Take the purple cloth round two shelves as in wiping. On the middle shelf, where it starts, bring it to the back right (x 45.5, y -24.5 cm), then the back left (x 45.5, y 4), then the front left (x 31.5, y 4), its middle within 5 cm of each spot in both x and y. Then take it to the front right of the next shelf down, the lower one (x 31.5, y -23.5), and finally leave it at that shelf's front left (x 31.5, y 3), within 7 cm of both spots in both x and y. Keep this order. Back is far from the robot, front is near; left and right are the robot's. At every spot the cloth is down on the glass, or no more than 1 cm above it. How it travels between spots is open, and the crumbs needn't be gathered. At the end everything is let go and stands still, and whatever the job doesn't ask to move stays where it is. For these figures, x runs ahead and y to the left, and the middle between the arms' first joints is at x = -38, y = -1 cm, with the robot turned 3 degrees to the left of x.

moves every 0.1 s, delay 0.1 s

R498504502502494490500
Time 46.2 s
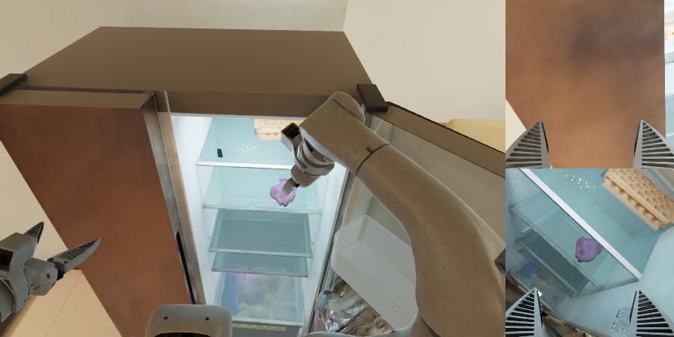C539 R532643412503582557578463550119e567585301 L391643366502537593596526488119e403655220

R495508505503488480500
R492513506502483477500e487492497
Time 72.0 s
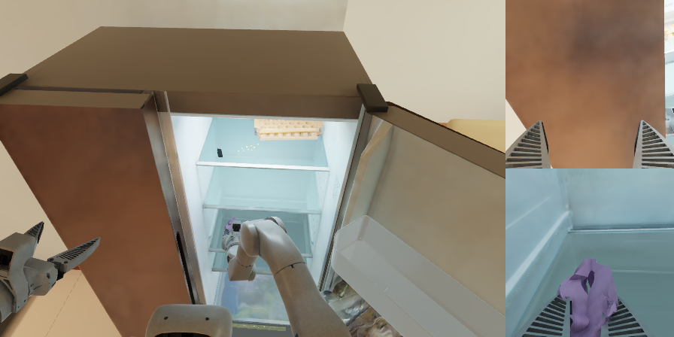C539 R473775477488553584599512507039e514658378 L391643366502537593596526488119e403655220

R500498501
R500498501
R500498501
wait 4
R500499501500500500540
R500500501500500500540
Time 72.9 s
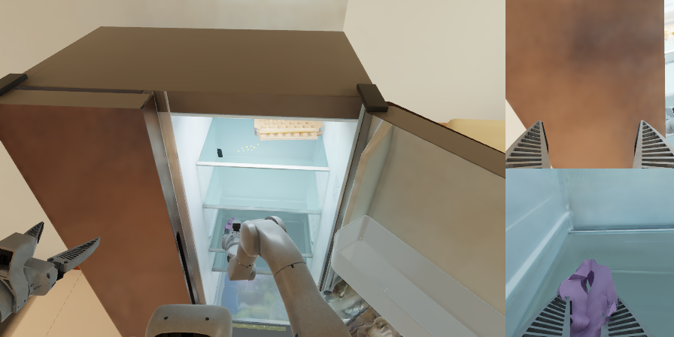C539 R473774477488553584599512507041e515658378 L391643366502537593596526488119e403655220

R500500500500500500540
R500499501501500500540
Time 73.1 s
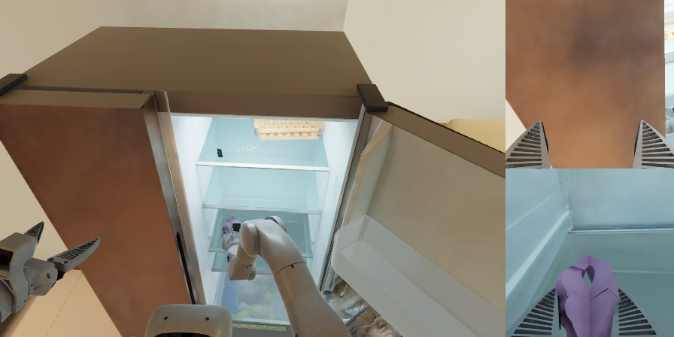C539 R473775477488553584599512507079e515658378 L391643366502537593596526488119e403655220

R500499501501500500540
R499500500500500500524
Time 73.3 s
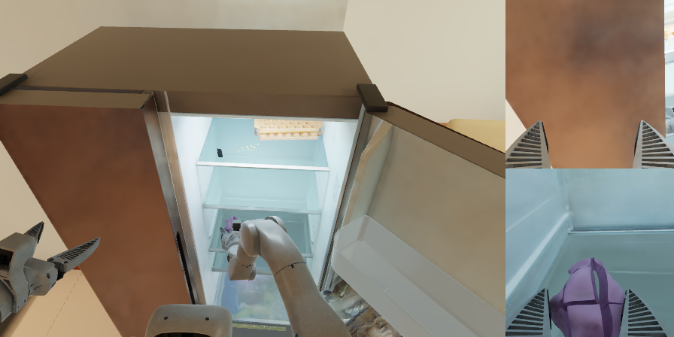C539 R474774477488553584599512507104e515658378 L391643366502537593596526488119e403655220

R499501499500500500507
hold
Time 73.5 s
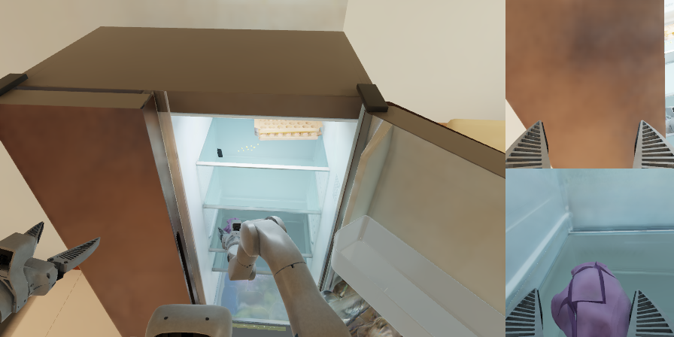C539 R474774477488553584599512507118e515658378 L391643366502537593596526488119e403655220

hold
hold
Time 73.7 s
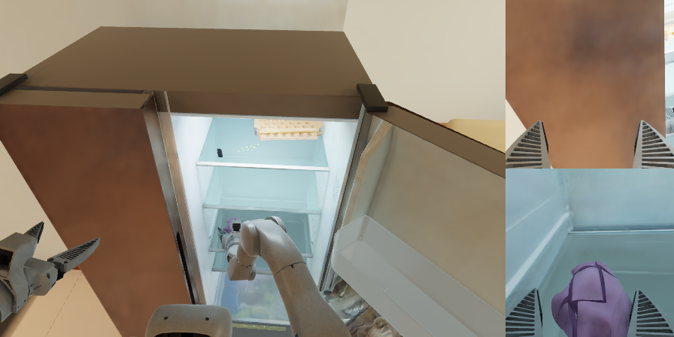C539 R473774477488553584599512507119e514658378 L391643366502537593596526488119e403655220

R500497497
R501493493
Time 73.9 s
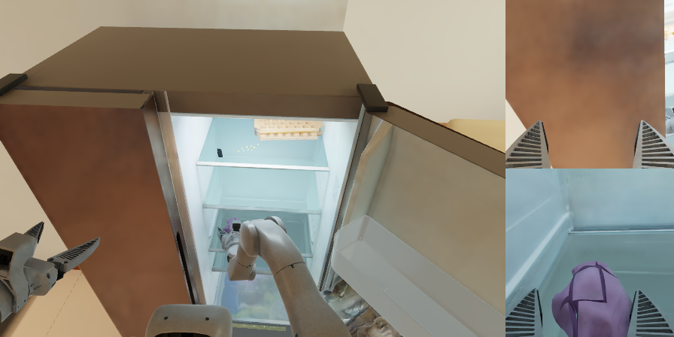C539 R473774477488553584599512507119e514658378 L391643366502537593596526488119e403655220

R502484485
R504476478499500500500
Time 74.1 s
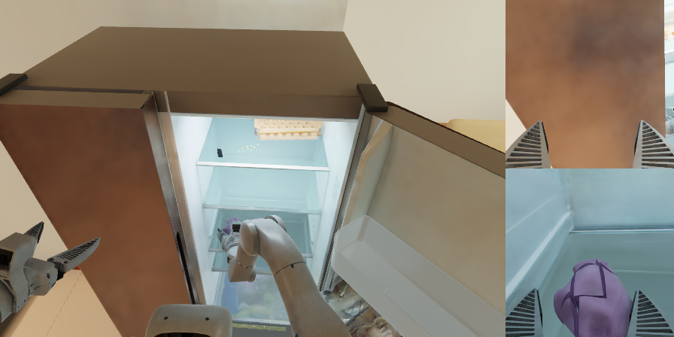C539 R473773474487553584599512508119e514656378 L391643366502537593596526488119e403655220

R508474467498501500500
R512474460497501500500
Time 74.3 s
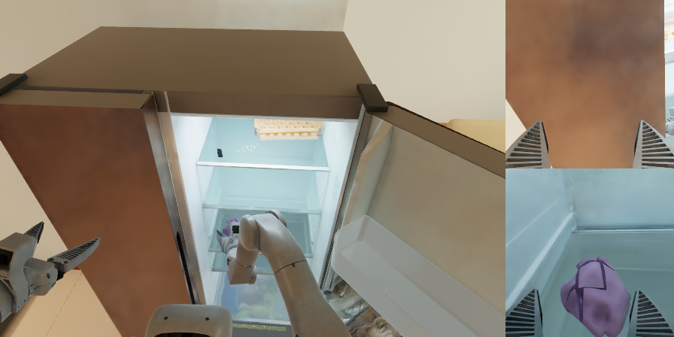C539 R474768466487555583599512507119e514648378 L391643366502537593596526488119e403655220

R513479460496501501500
R513483464495502501500e499465493
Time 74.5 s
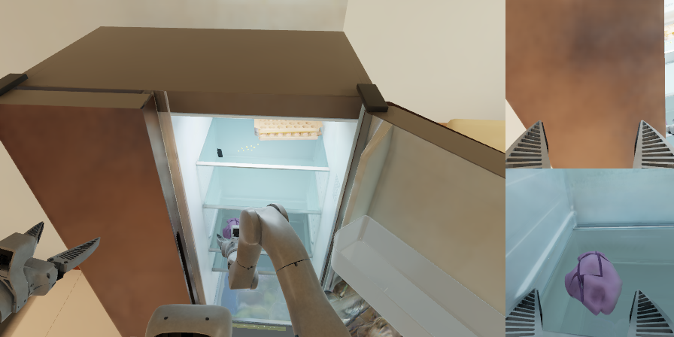C539 R476764457487557581599513507119e515642377 L391643366502537593596526488119e403655220

R511487471495502500500e497469492
R505488476495500500500
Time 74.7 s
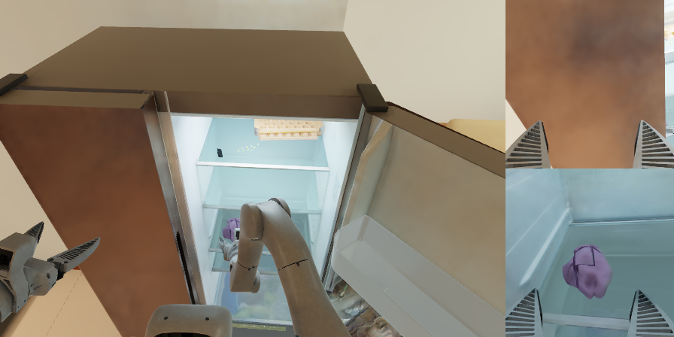C539 R478762450488560579599513505119e515636376 L391643366502537593596526488119e403655220

R505492484496500500500
R505494491
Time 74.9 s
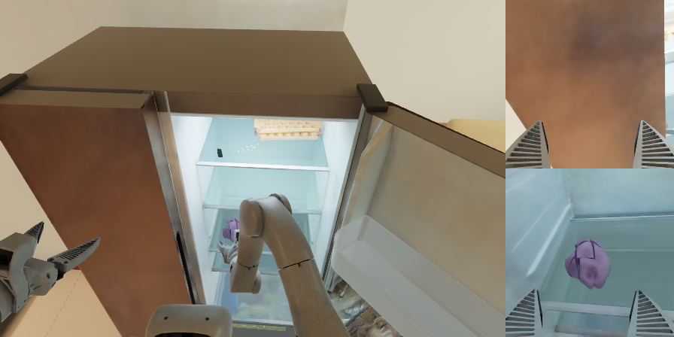C539 R479761447488563577599513505119e515632375 L391643366502537593596526488119e403655220

R502497496
R501498499
